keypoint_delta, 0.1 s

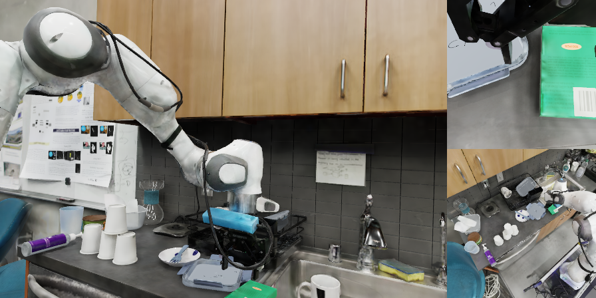R 53 317 727, -3 100 0, 84 2 -54, 89. Camera 381, 0 -1 100, 100 -3 0

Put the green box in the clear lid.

R518509495507502502504498497
